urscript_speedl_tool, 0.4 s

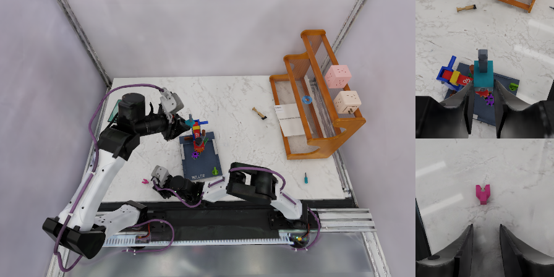R -228 930 313, -88 29 38, 40 0 92, 29. L -80 627 416, 83 34 44, 46 3 -89, 20. Camera 953, -1 87 50, 100 1 0

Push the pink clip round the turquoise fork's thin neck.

speedl(in_tool([0.001, 0.000, 0.000, 0.01, 0.00, 0.00]), a=5) # right
rq_move(165) # right
speedl(in_tool([0.000, 0.000, 0.000, 0.00, 0.00, 0.00]), a=5) # left
rq_move(255) # left
